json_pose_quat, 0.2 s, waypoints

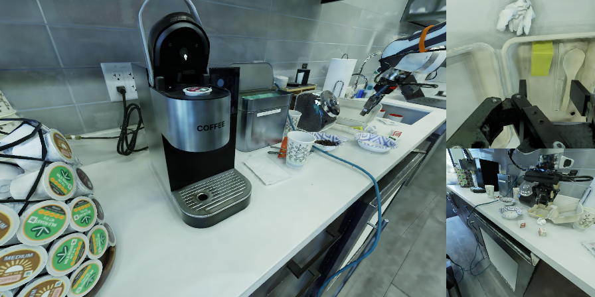R 682 -453 99, 26 1 -97, -8 100 -1, 52. Camera 349 620 361, 73 -49 -48, -55 -84 2
{"arm": {"position": [0.682, -0.453, 0.099], "rotation": [0.130, -0.039, 0.991, 0.000], "gripper": 0.052}}

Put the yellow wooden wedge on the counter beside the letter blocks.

{"arm": {"position": [0.691, -0.447, 0.098], "rotation": [0.125, -0.047, 0.991, 0.004], "gripper": 0.054}}
